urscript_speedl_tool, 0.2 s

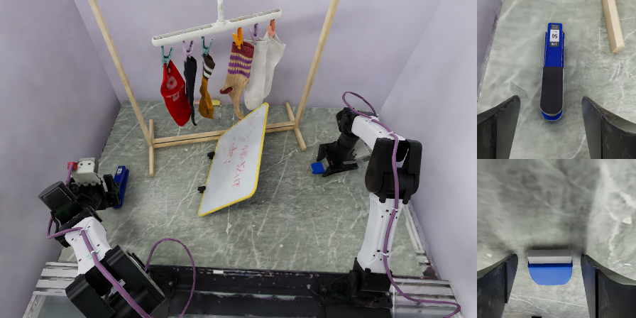R 347 818 541, 0 100 -1, 15 -1 -99, 69. L -390 731 385, -8 46 88, 99 -3 11, 65. Camera 831, 2 82 57, 100 -3 0

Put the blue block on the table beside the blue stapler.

speedl(in_tool([0.002, 0.011, 0.000, 0.00, 0.00, 0.00]), a=5) # right
rq_move(55) # right
speedl(in_tool([0.025, -0.002, -0.016, 0.00, 0.00, 0.00]), a=5) # left
rq_move(63) # left
